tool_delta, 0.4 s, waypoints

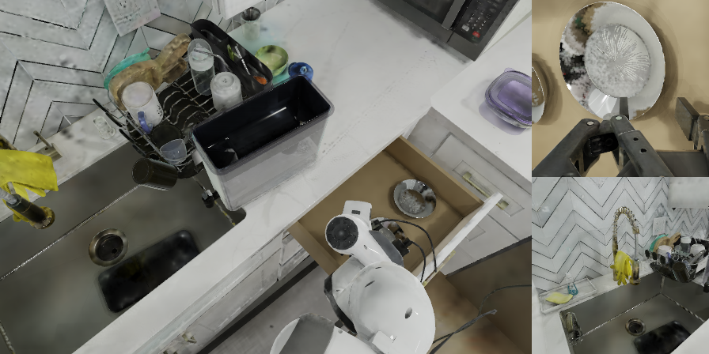R 286 1022 312, 38 90 24, -77 45 -46, 47. Camera 1118, 0 89 45, 100 0 0

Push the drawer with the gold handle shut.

R557454406493500496500
